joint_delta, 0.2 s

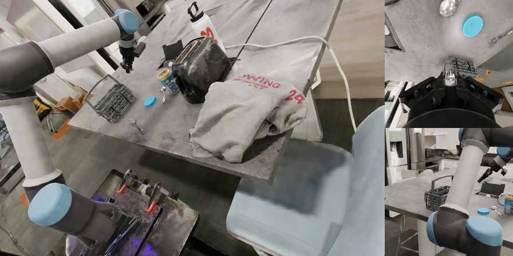R joints -177 -54 70 -94 -49 72, 669 336 196, -19 65 -73, -96 -28 0, 22. Camera 134 -720 501, 39 70 -60, 47 -71 -52

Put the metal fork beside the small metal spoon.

R466467626392503522479
